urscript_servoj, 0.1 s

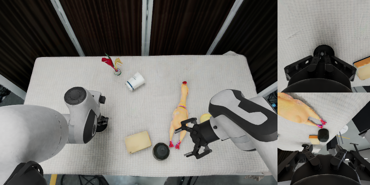R joints 9 -1 -13 -150 43 116 -15, 333 -147 132, -29 65 -71, -91 -41 0, 85. L joints -17 12 12 -153 -9 165 -37, 411 228 28, 0 0 -100, -8 -100 0, 13. Camera 203 9 885, 40 4 -91, 9 -100 0
servoj([0.1538, -0.0108, -0.2352, -2.6208, 0.7572, 2.0249, -0.2700]) # right
rq_move(1) # right
servoj([-0.3012, 0.2064, 0.2099, -2.6763, -0.1653, 2.8783, -0.6433]) # left
rq_move(216) # left

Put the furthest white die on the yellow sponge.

rq_move(0) # right
servoj([-0.3155, 0.1707, 0.2311, -2.6819, -0.1384, 2.8474, -0.6617]) # left
rq_move(255) # left
